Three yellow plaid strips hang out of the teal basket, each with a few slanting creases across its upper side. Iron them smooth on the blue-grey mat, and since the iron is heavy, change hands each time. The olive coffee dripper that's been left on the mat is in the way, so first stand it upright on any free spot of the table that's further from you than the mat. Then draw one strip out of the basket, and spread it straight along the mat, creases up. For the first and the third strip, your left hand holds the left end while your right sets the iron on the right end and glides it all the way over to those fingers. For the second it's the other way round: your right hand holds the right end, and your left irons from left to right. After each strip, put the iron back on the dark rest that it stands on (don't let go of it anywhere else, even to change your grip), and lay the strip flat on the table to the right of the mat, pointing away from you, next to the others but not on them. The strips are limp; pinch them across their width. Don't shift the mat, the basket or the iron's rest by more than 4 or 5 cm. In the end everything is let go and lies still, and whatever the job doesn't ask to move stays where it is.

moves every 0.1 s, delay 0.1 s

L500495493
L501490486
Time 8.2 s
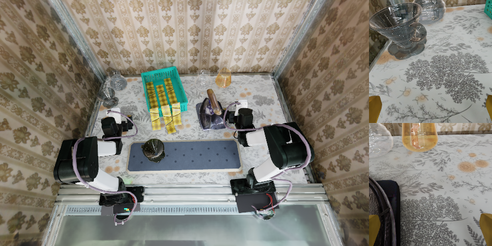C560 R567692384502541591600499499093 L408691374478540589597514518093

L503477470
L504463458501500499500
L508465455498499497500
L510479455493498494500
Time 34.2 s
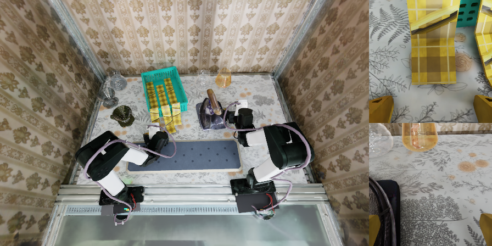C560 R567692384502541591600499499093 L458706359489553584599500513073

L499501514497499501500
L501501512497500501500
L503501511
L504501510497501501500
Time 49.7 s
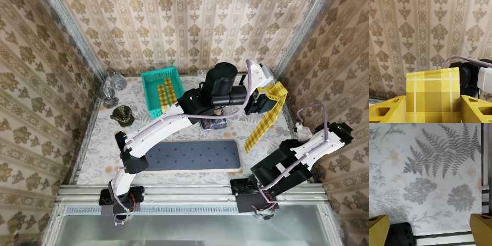C560 R616679316501598520599501489075 L571599333599508509510495401044

L505525490504508503490
L503520491504507502490
L490516491505505503490
L478507491506504502490
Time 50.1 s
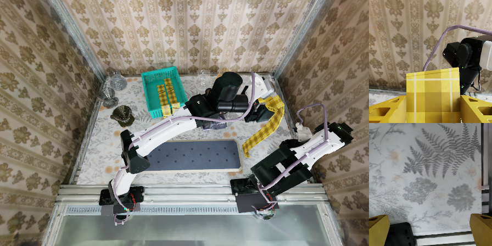C560 R616679316501598520599501489075 L573613332598518504505493400044

L473504492507504502490
L468497493508503501490
L464496496508503502490
L461502497507502504490
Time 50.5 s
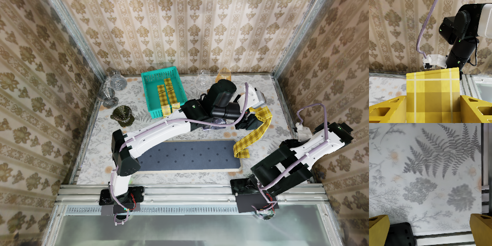C560 R616679316501598520599501489075 L565622330596528502504492400044

L471496497507503502490
L470503496506503504490
L468510495505503506490
L460518494504503510490
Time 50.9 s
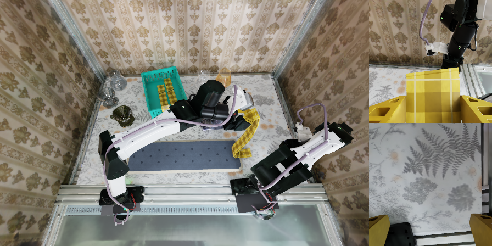C560 R616679316501598520599501489075 L556626330594533502504495400044

L468510495504503507490
L467509495504503507490
L465513494504503508490
L460520493503503510490
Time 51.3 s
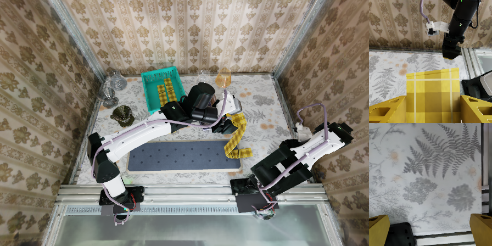C560 R616679316501598520599501489075 L547632330591542502504496400044

L468514494503503508490
L468514494503504508490
L466516493503504508490
L459522493502504510490
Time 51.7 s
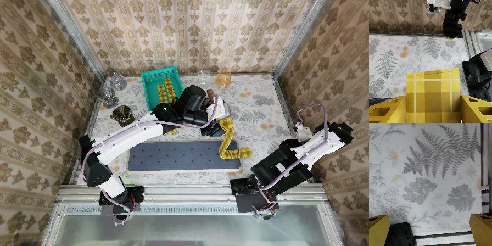C560 R617679316501598520599501489075 L537639330586550502505497400044

L467515493502504507490
L468515493502504507490
L467518492502504507490
L461523492501504509490
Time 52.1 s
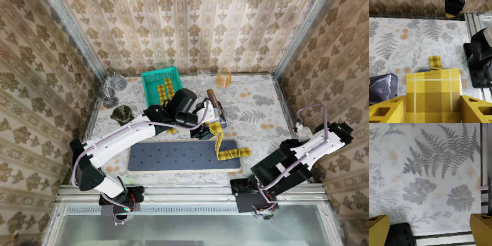C560 R617679316501598520599501489075 L527646329582558503505497400044

L469516492501504507490
L469516492502505506490
L467519491502505506490
L460525491501505507490
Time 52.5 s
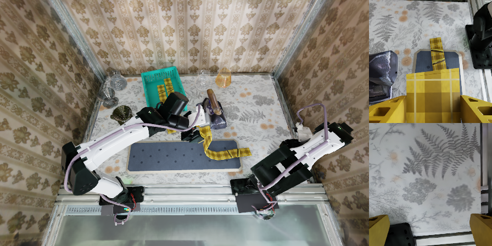C560 R617679316501598520599501489075 L517653329577564503505497400044

L469517492501504506490
L471517491501505505490
L469518491501505505490
L462524491500505506490
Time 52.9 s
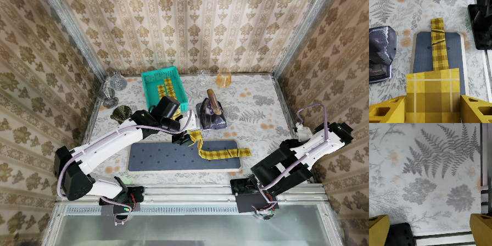C560 R617679316501598520599501489075 L508660329572569503506498400044

L470518491500505505490
L471518490501505504490
L470520489501506504490
L463525489500505505490
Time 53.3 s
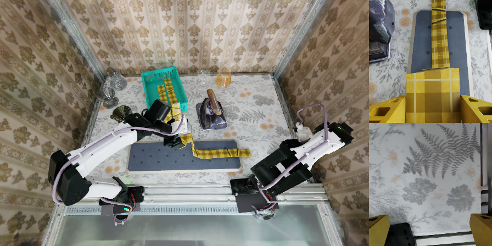C560 R617679316501598520599501489075 L498667329568573503506498400044

L472517490500505504490
L473518489500506504490
L471520488500506504490
L464526488499505505490
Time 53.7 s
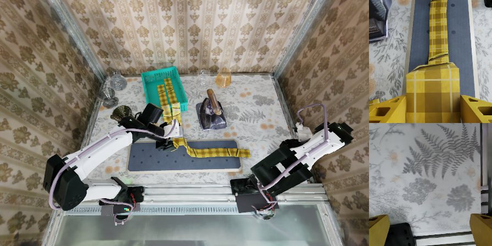C560 R617679316501598520599501489075 L489674329564576504506500400044

L471520488498505504490
L473519487499506504490
L471520487499506504490
L465525486498506505490
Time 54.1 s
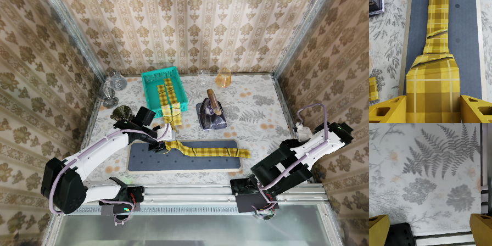C560 R617679316501598520599501489075 L479681329560580504506500400044

L473519487498506504490
L473519486498506503490
L471521486498506504490
L464527485497505504490
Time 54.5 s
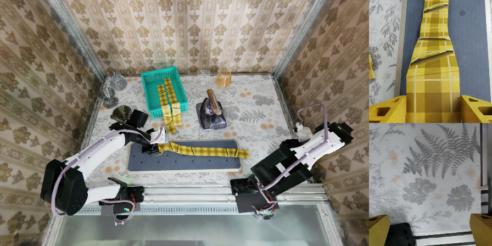C560 R617679316501598520599501489075 L470688329556583504507501400044

L474520485498506503490
L475519485498507503490
L477518485497507503490
L475520485496505503490
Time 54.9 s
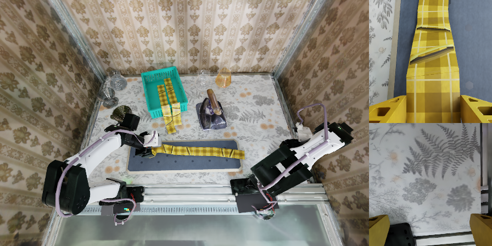C560 R617679316501598520599501489075 L461694329553584506506503400044

L478520484495505503490
L482519483494506503490
L486515484495506503490
L488513484495505503490
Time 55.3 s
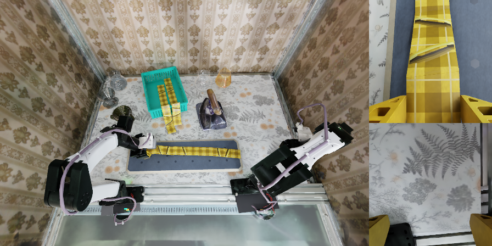C560 R617679316501598520599501489075 L455698328552585506505503400044

L489512484494504502490
L489512485494503502490
L489513485494503502490
L490512484494504502490
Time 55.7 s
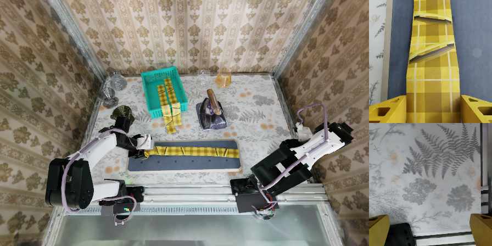C560 R617679316501598520599501489075 L453699328551586506504504400044

L490512485494504502490
L492510486494503502490
L495509485494503502490
L497508485494503502490
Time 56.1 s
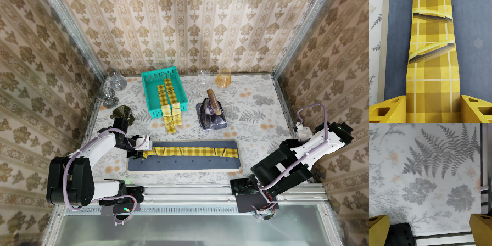C560 R617679316501598520599501489075 L451701328551586505504504400044

L497507485494503502490
L497507485494503501490
L498506486494503501490
L498506486494502501490
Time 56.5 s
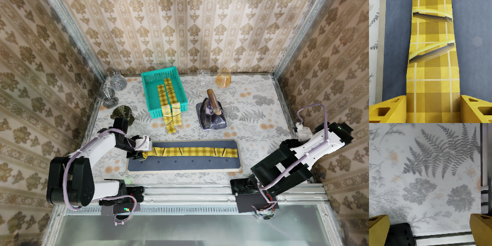C560 R617679316501598520599501489075 L450702327550586504502503400044

L498504489495501501490
L499502491496501501490
L499500495
L500500498
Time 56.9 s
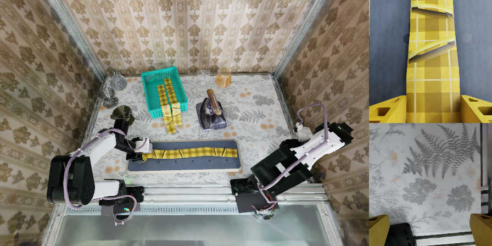C560 R617679316501598520599501489075 L450703324549587500501499400044

hold
hold
hold
L500499502
L500499502
L500499502
L500499502
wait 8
R492498506500499501500
R484496513500498502500 L499500501
R474493521500497503500 L499501501
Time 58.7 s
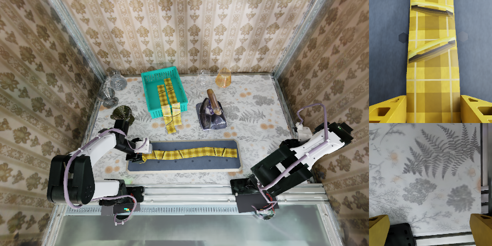C560 R616679318501598520600501491075 L450703324549587499501498400044

R467490525500497505500 L498502501
R464488526500498505500 L498503501
R471490517500501505500 L498503501
R470491516500502506500 L499503501
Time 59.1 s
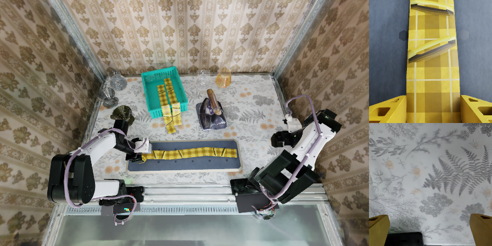C560 R606677328496598521600504500075 L449703324549587499502497400044

R468491517499502506500 L498504501
R463489523499499507500 L498505501
R470491517499501506500 L498505501
R471493517498502507500 L499504501
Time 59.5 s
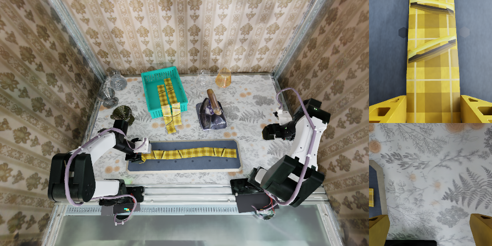C560 R597674335491597522600508505075 L449704324549587498502497400044

R469493518498501506500 L499504500
R464491523498499507500 L499504500
R472493518498500506500 L500504500
R473493518498501506500 L500504499
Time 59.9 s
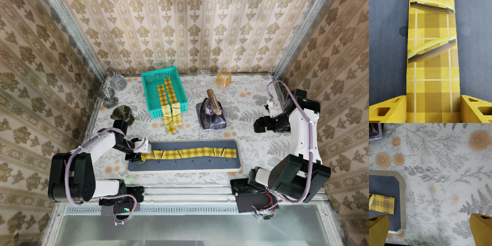C560 R587671343485597521599513509075 L449704325549587499501498400044

R470493520498500505500 L500504499
R464491524499499506500 L500502499
R472493519499500505500
R474493520499500505500
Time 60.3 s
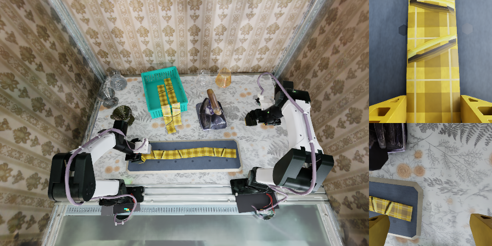C560 R578669349480596519598518512075 L449705325549587500501499400044

R471492524500500505500
R465491528500498505500
R472493522500499505500
R473494523501499504500
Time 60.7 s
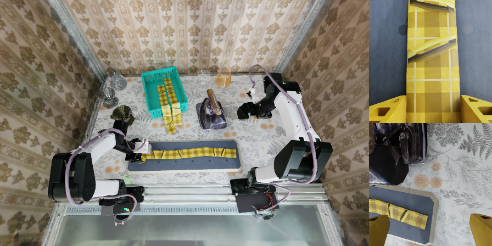C560 R569667357475595518596523516075 L449705325549587500501499400044

R471493525501499504500
R464492530501498505500
R471494525501499504500
R473495524501500503500
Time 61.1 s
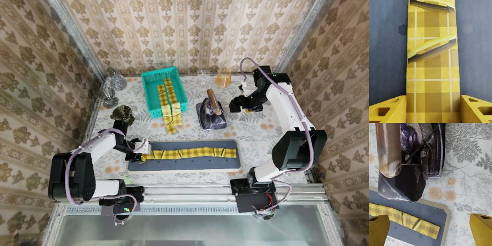C560 R560665365471594517595526519075 L449705325549587500501499400044

R474496522
R473496523501500502500
R476498520
R481499517
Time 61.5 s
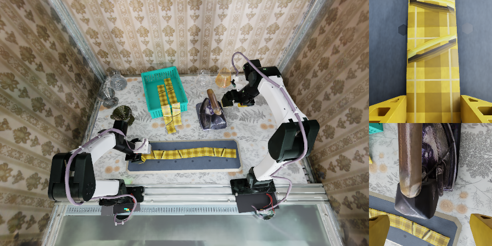C560 R553664371469594516594528520075 L449705325549587500501499400044

R485499514
R487499512
R489499511
R490500511501501501500
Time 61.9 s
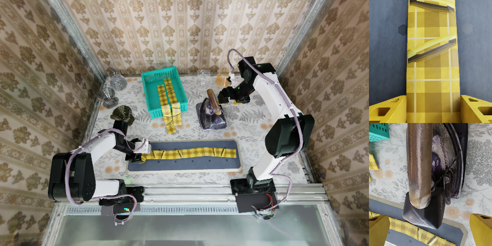C560 R549663374468593517594529520075 L449705325549587500501499400044

R490501510
R490501510
R488500510
R489500509
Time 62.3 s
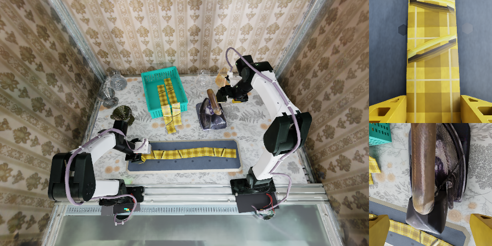C560 R548663376468593517594529519075 L449705325549587500501499400044

R492500507
R494501505
R495501505
R495501505
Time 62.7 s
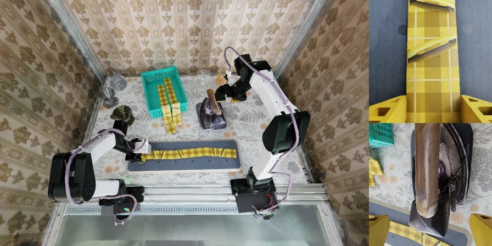C560 R547663376468593517594529519075 L449705325549587500501499400044

R495501505
R496501504
R498501503
R500500502
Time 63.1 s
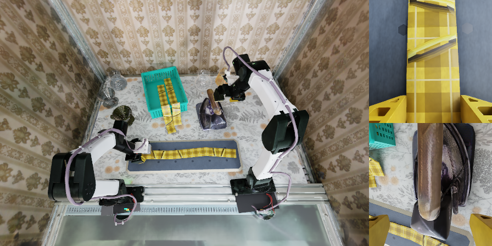C560 R545664377467593517594529519075 L449705325549587500501499400044

hold
hold
hold
R498509502
R495517503
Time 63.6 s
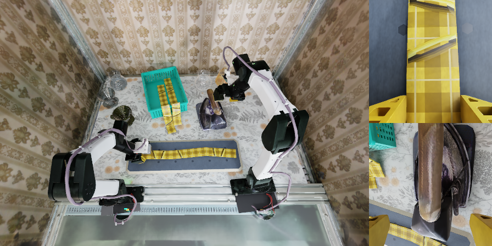C560 R545663378467593518594530519075 L449705325549587500501499400044

R490530505499501499500
R489541504498502498500
R490542504498503498500
R495529504
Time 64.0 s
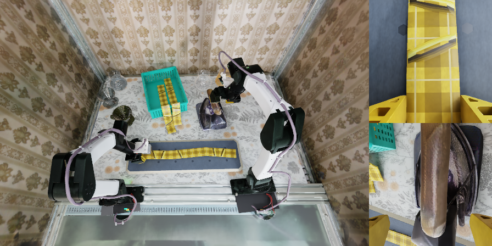C560 R541672379467593517594530519075 L449705325549587500501499400044

R498522505
R499520505
R498524502
R498524500
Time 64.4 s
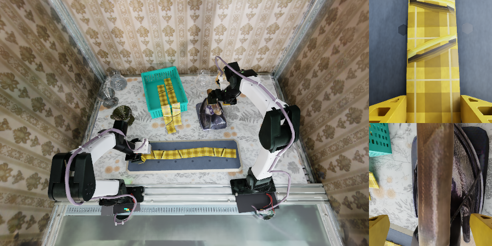C560 R539677381467592519594530518075 L449705325549587500501499400044

R499522499
R501517498
R501517498
R501517497
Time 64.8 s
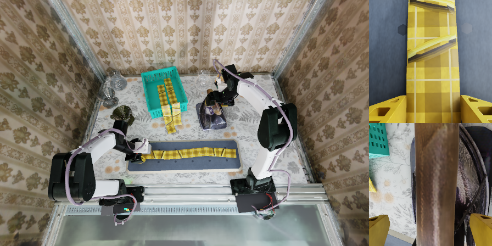C560 R538680382467592520594530518075 L449705324549587499501499400044

R501519496498500498500
R501518496497500498500
R502515495497500498500
R503513495498500498500
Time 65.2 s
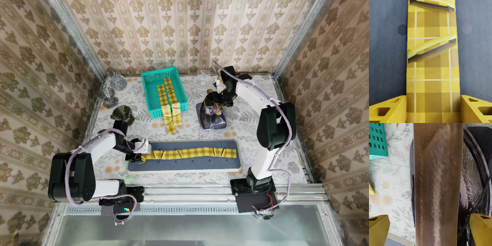C560 R537682383467592519594530518075 L449705324549587499501499400044

R504510495
R504510494498501498500
R504509494498501498500
R504510493497500498500
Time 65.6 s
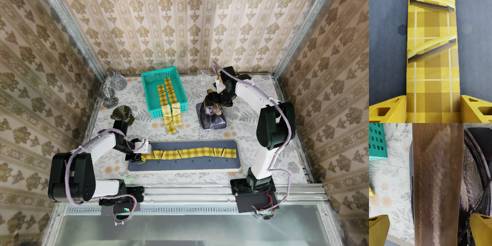C560 R537683383466592520594530518075 L449705324549587499501499400044

R504507494
R502503497
R502502498
R502502498
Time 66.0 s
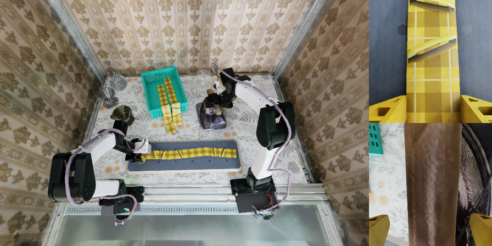C560 R537685382468593518594529518075 L449705324549587499501499400044

R501502498
R501502498
R501501498
R501501498
R501501498
R501501498
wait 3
R500500500500500500460
R500500500500500500460
R500500500500500500460
R500500500500500500464
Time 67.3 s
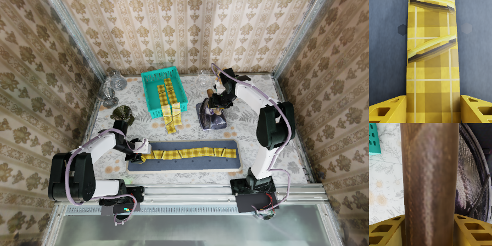C560 R538685382468593518594529518037 L449705324549587499501499400044

R500500500500500500464
R500500500500500500464
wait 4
R500493500
R500486500499500500490
R500469500497500500490
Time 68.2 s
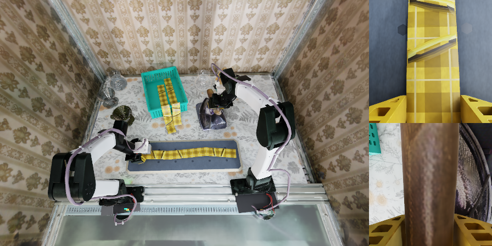C560 R538685382468593518594529518037 L449705324549587499501499400044

R500452499496500500490
R499446499497500500490
R498440500
R496443503507500504490
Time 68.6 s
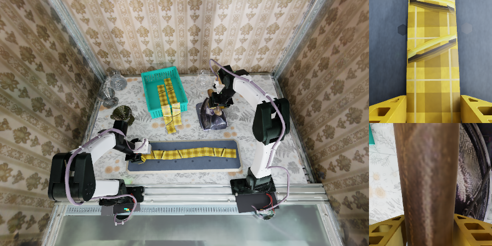C560 R539683380475597505596524514037 L449705324549587499501499400044

R492447506510500507490
R489450511512500509490
R487450515514500510490
R486450517515500511490
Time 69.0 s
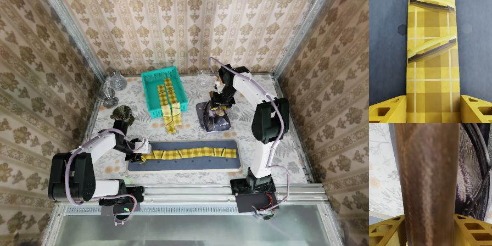C560 R541682377478597501597522513037 L449705324549587499501499400044

R486450517515500511490
R487453516514500510490
R488458512512500509490
R491465508510500508490
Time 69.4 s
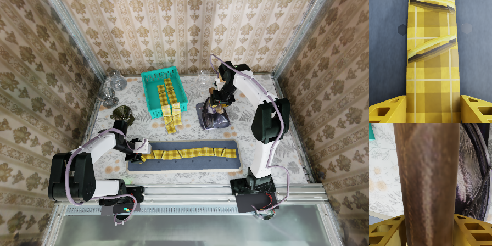C560 R539677380474596506596525514037 L449705324549587499501499400044

R494473503508500506490
R497480501506500504490
R498488502504500502490
R499496504
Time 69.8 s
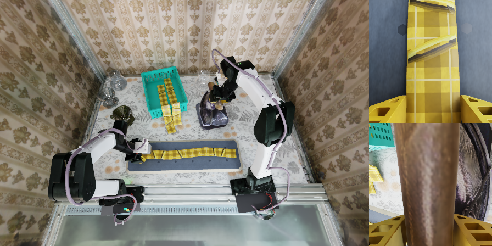C560 R538670380470595511595528516037 L449705324549587499501499400044

R499501506
R499502506
R499502506
R500502503
R501502500
R504502491501502500490
R507502482
R512503468501504500490
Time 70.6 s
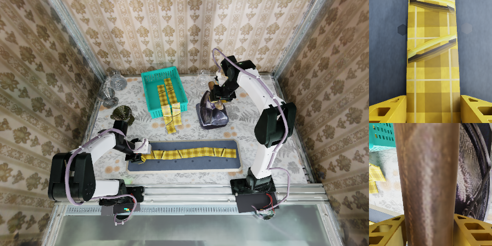C560 R538669379469594513594529516037 L449705324549587499501499400044

R516504458500504500490
R513505467499504499490
R513507469499504499490
R513511471499504499490
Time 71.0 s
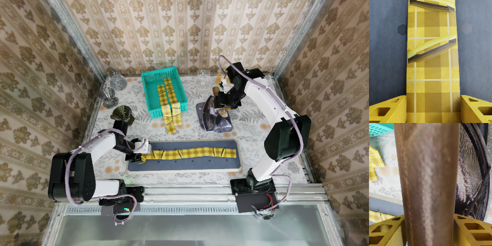C560 R542666366469594514595529512037 L449705324549587499501499400044

R515514468499504498490
R517514463498505498490
R518514461498505498490
R518516462498506497490
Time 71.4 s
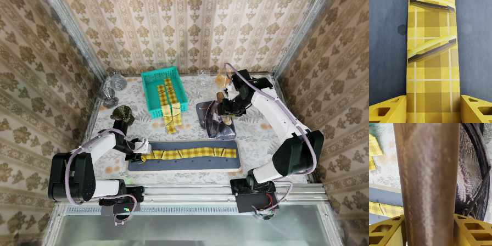C560 R545666354468593517595530510037 L449705324549587499501499400044

R518518462497506497490
R519521461496506496490
R517523467495505496490
R518529467495505495490
